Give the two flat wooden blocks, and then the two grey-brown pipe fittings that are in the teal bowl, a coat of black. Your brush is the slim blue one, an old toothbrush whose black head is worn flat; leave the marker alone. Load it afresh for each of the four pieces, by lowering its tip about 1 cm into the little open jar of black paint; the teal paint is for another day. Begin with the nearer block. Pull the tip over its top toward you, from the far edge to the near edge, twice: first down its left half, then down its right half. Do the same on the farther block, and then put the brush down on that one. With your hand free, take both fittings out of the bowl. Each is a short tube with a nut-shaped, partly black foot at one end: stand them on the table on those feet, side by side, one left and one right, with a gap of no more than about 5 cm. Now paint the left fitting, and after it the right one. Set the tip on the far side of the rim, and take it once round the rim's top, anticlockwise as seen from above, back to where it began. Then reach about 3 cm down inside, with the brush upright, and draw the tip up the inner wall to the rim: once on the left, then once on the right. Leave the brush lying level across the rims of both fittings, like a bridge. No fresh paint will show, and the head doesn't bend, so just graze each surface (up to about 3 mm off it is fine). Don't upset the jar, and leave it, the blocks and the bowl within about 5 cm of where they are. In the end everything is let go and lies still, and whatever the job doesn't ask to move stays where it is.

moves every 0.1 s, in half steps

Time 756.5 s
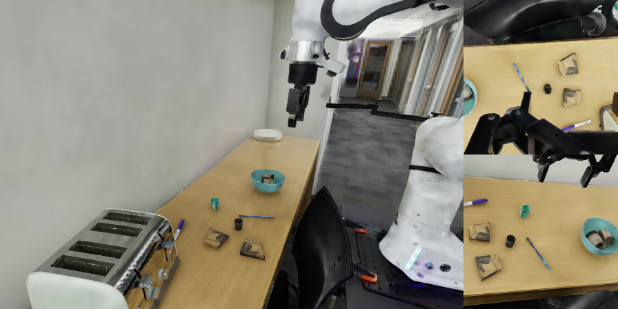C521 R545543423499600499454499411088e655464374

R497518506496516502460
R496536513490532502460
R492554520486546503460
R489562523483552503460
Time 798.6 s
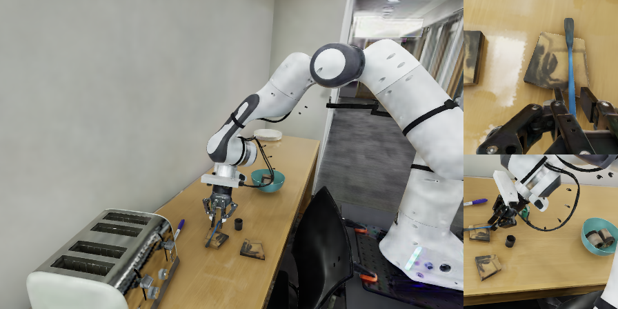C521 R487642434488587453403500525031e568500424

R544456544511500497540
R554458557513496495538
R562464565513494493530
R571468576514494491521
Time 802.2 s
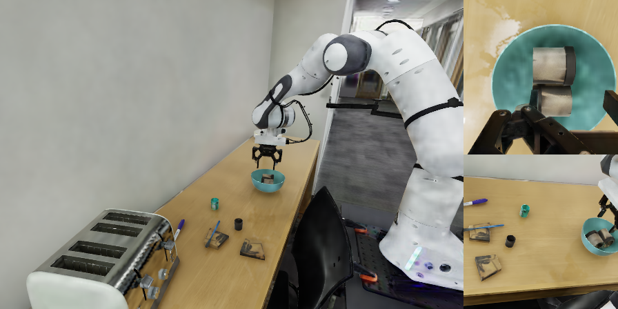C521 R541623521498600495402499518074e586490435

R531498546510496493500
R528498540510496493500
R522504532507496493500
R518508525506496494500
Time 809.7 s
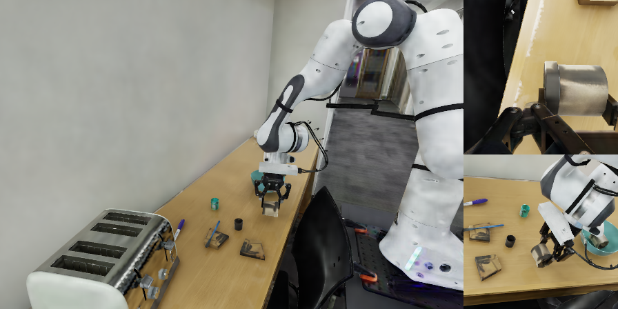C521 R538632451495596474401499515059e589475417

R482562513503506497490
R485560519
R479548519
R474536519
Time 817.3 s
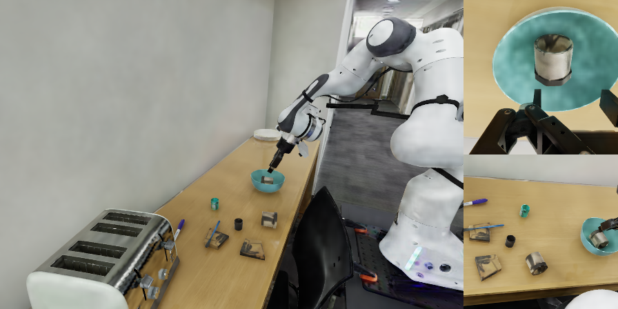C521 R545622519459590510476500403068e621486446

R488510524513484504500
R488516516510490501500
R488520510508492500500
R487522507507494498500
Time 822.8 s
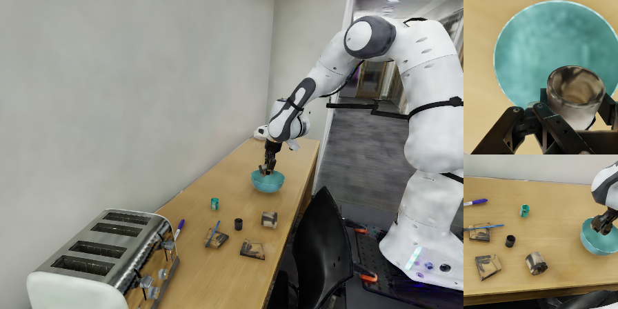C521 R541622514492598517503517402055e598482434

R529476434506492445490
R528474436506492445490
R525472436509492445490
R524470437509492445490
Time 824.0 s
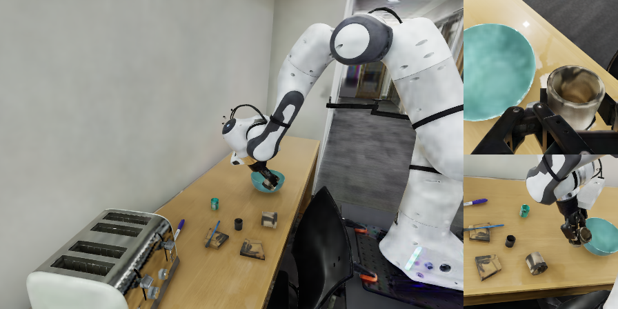C521 R544621485556575534543508410055e574485414

R490542516518488443490
R486548523520488444490
R486534526517494459490
R486532526516496468490
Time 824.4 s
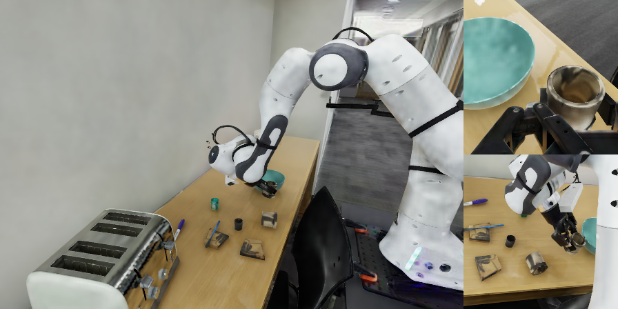C521 R543630484569559542552501415055e563498412

R489522526512498476490
R492514526511500480490
R494504524511500483490
R495500520510502487490
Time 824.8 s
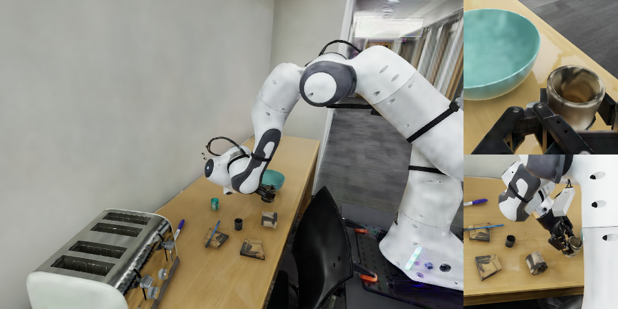C521 R543635485572553545554499416055e558507412

R495498517508502491490
R496498516507504493490
R496498516507504493490
R498498514508504494490
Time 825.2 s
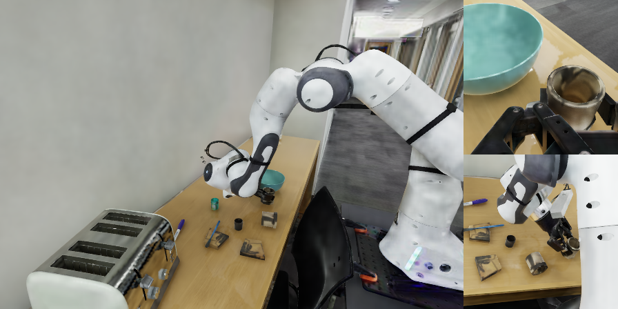C521 R542638486572552546554499416055e557509413

R499498513508504494490
R499494513507504496490
R499488513507504496490
R496486513507504496490
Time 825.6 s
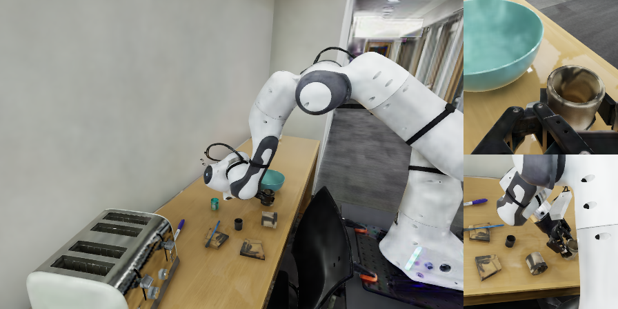C521 R542639486572551546555498416055e556511413

R496484513507504496490
R497482511507504496490
R499482513507504496490
R499484510507504496490
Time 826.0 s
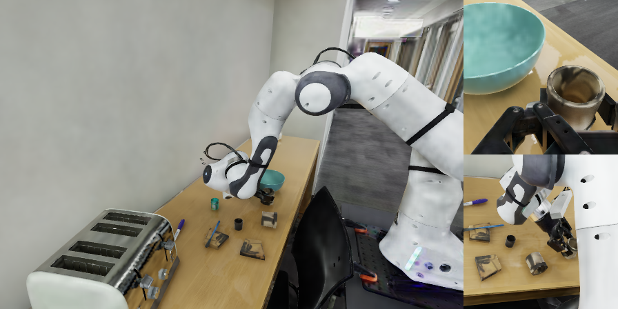C521 R542638487573550546554499416055e556512413

R499490507506504497490
R499496501
hold
R501502496
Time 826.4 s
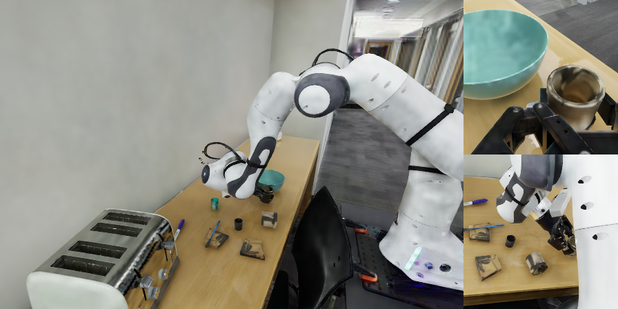C521 R542637488574548547553500415055e556512413

R503502497
R503500497
hold
hold
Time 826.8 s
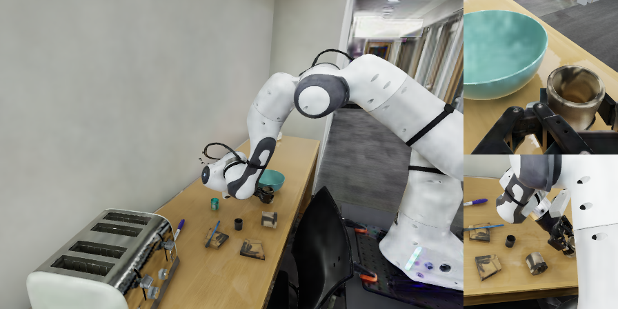C521 R542637488574548547553500415055e555513413

hold
R501500496
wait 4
R494512497500500497490
R487526496504500493490
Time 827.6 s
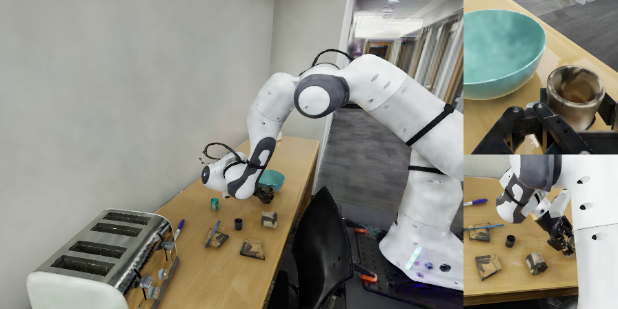C521 R542638487575548546552500415055e555513413

R490524499504500493490
R493522502503498494490
R497520503
R504514504
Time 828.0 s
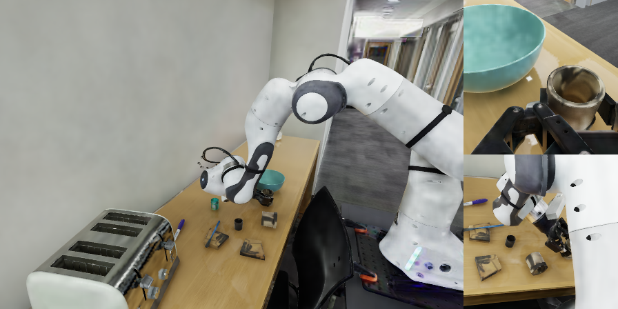C521 R542640486575546547553500415055e554516412

R503510506501500499525
R500506506501500499525
R500506506501500499525
R500506506501500499518
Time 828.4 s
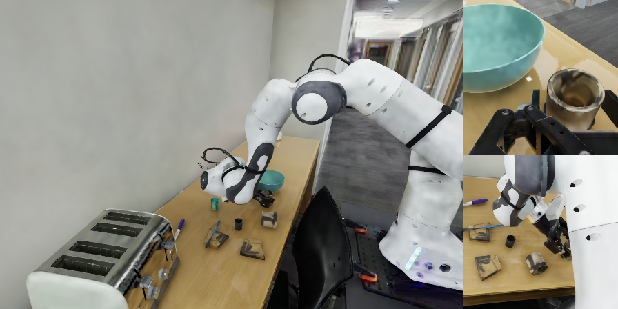C521 R542640487576546547553500415074e554516412

R500506506501500499510
R499506504
R497506506
R499506504
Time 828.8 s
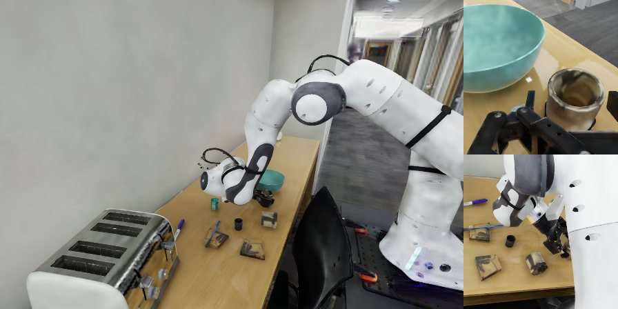C521 R542641487576545547553500415080e554517412

R499504504
hold
hold
hold
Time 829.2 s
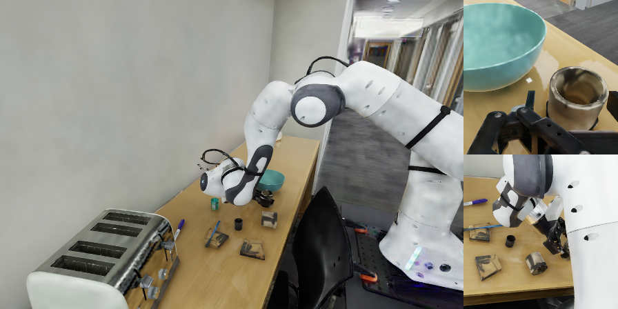C521 R542641487576545547553500415080e554518412

R510464496
R520430491
R520434497
R518446501
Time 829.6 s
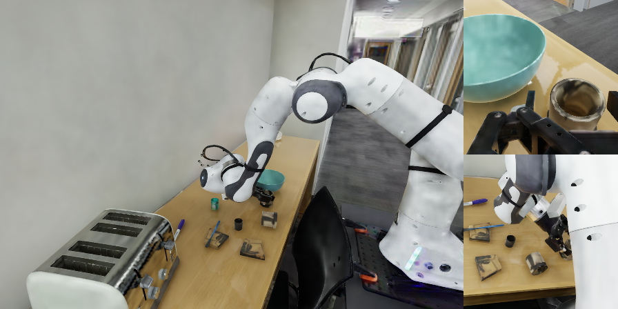C521 R542637488577545546551501414080e554515412

R513434495499508504500
R508418491499518507500
R502420460496530513500
R493428432496540518500
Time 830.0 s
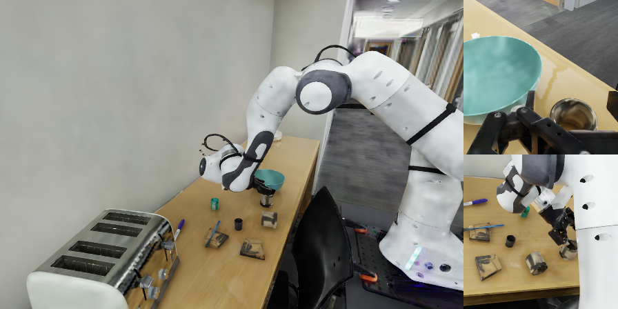C521 R543627487579546540543503410080e556510412

R489448407498546520500
R489466393498546520500
R492484410498536514500
R494490411498534514500
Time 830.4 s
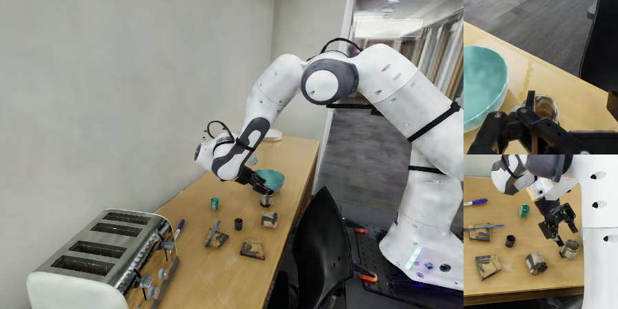C521 R541623475582553523523506403080e558505411

R495492407499538516500
R497490422499532513500
R497486417499536516500
R498484412499536516500
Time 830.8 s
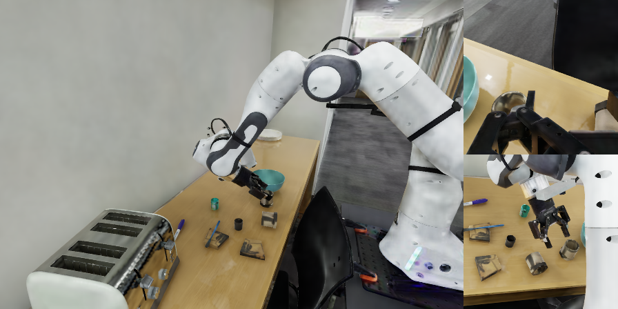C521 R539623464581557510506508401080e559503411

R499484419499532513500
R504484424499530513500
R507488429500528511500
R510490435499526510500
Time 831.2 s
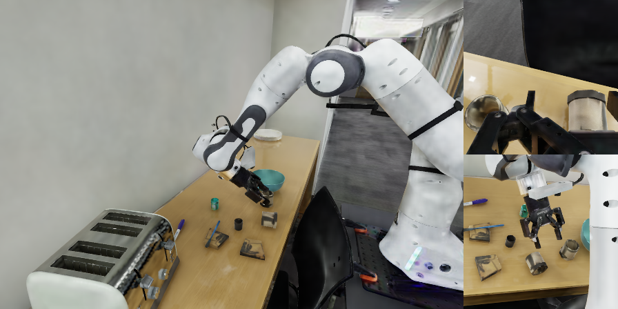C521 R538623455579561498492508401080e561501411

R511492442499524510500
R510492454499518510500
R510498466499512507500
R509504473499506507500
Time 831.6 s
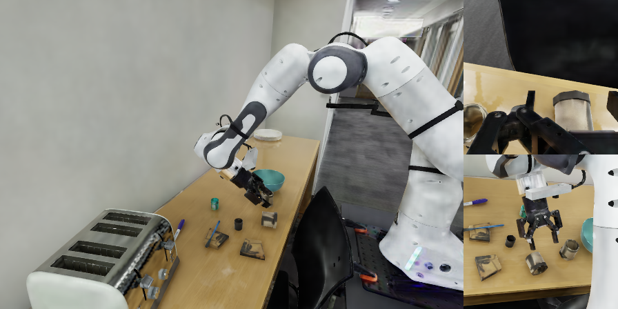C521 R538623450578562492484508402080e561499411

R508510477500504506500
R507516479500504506500
R504520482500502508500
R502520486500502508500
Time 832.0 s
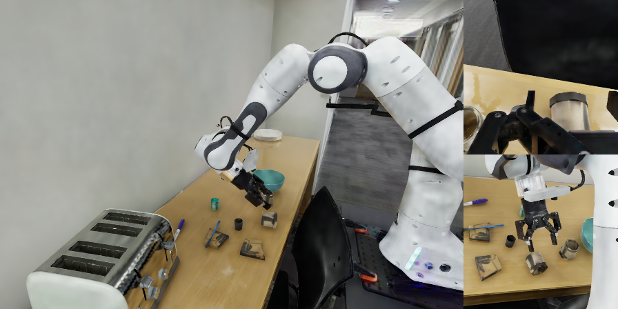C521 R539624449578562492483508402080e561499411

R502516486500502508500
R503512489500502506500
R503510489500502506500
R501510490500502506500
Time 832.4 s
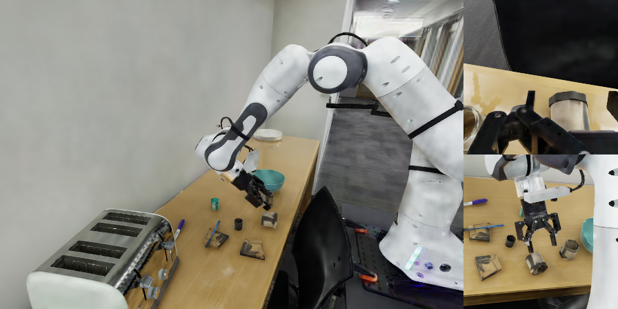C521 R539624449577563492483508402080e561499411

R501510490500502506500
R501508490500502506500
R503502491
R503496494
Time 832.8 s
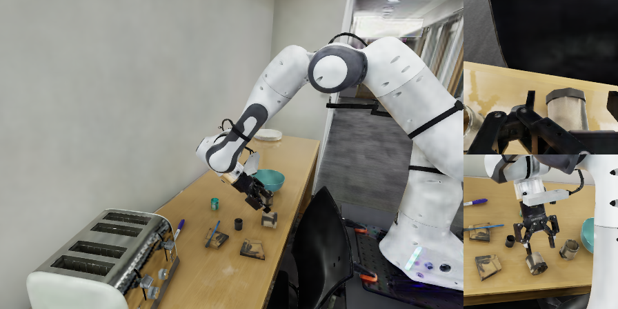C521 R539627448576564491482507402080e562499411

R503492497
R501490499
R500492500
hold
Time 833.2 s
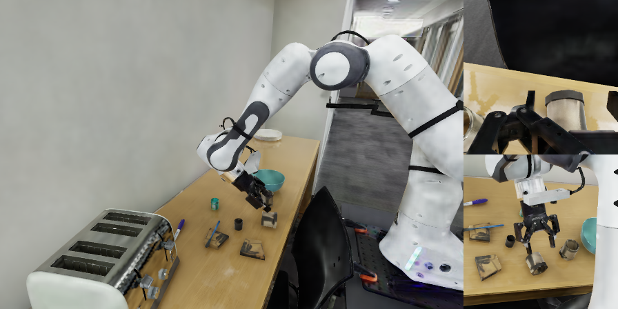C521 R539625447576565491482507402080e562498411

hold
hold
R500504500
R500504500
R499504501
R499504501
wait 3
R492532503
R486562503
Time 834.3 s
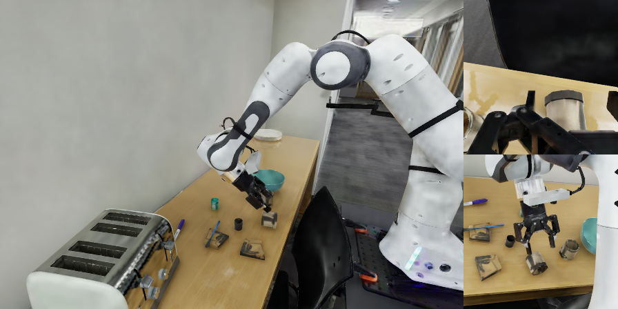C521 R539626447575565491482507402080e562498411

R482576505
R483570503
R484558502
R486552503
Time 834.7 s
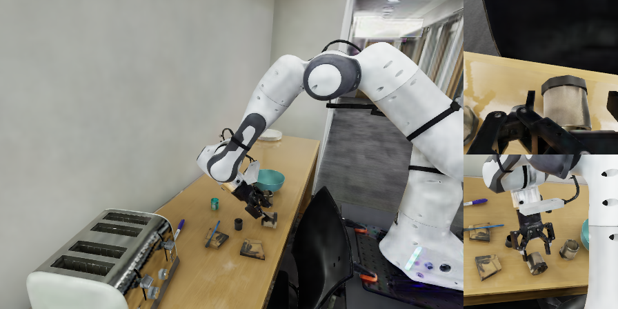C521 R539636446576565491482507402080e559504412

R487552505
R487550505
R487550505
R496530507
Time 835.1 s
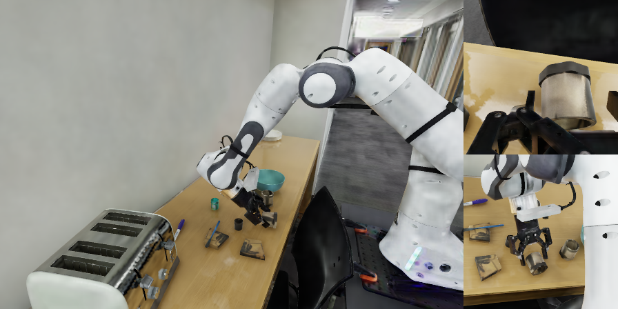C521 R538643446576565491482507402080e557508413

R503510508
R502498510500500500460
R499494510500500500460
R499494507500498500460
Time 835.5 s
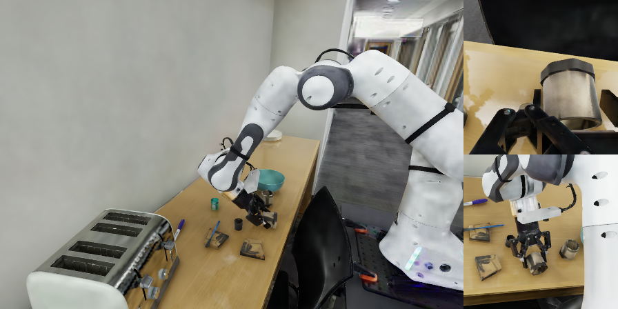C521 R539644447576565491482507402063e557510414

R497494506500498500460
R496494504500498500460
R496494504500498500460
R496494504500498500460
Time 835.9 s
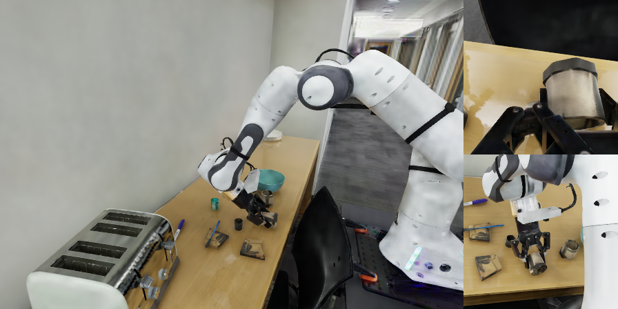C521 R539644447576565491482507402056e557510414

R496494504500498500460
R499494504
R500494503
R500496503
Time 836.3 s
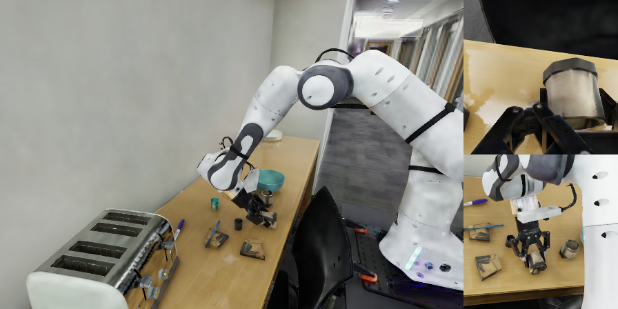C521 R538643447575565491482507402056e557509414

R503496503
R511462503
R520428505
R513420512503502500490
R505420518507506501490
R502444518517514508490
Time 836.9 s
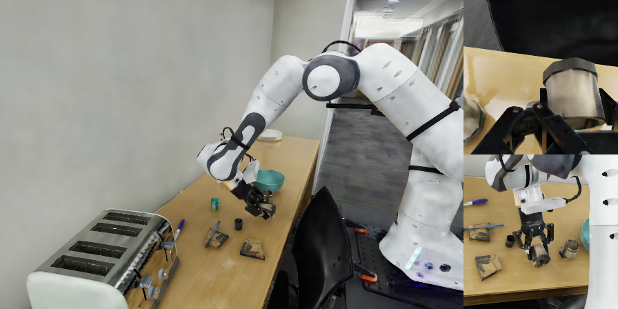C521 R537635450573567491481509402056e560503413

R503468517526524511490
R507486513534532513490
R507496510539536517490
R507498507539538520490
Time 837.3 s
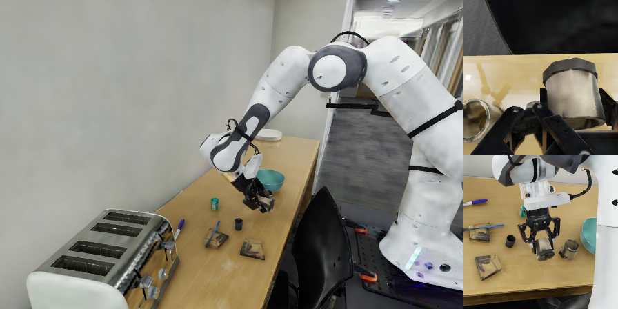C521 R535632454568573493468521408056e563498413

R507496504540538522490
R509492503539538523490
R507490501539540523490
R507490501539540523490
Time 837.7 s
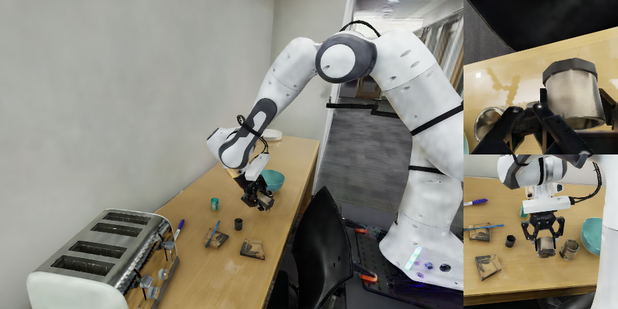C521 R535631457559581498450534420056e566492410

R509492503539540523490
R507494504539540523490
R509496505539540523490
R509496505537540522490
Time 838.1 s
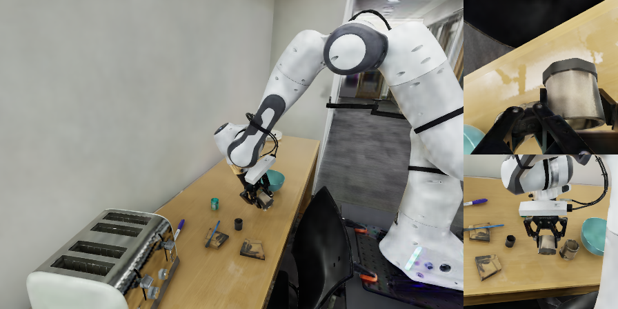C521 R534631459549587504433541437056e569487407

R510496507537540522490
R510494507540538522490
R510494507540538522490
R512494508540536522490
